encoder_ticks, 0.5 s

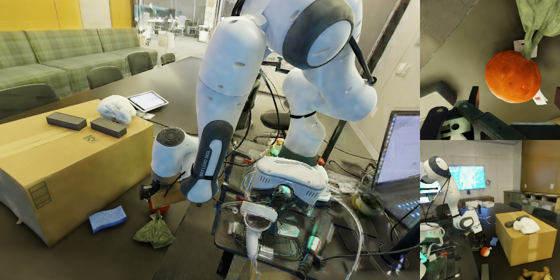R joints 61 46 -24 -137 21 180 70, 422 176 85, 17 -21 -96, 74 67 -2, 85. Camera 180 661 691, 17 -84 -52, -95 -28 15
2740,2574,1778,484,2291,4097,2840,85

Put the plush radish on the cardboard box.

2656,2705,1839,582,2291,4159,2837,85
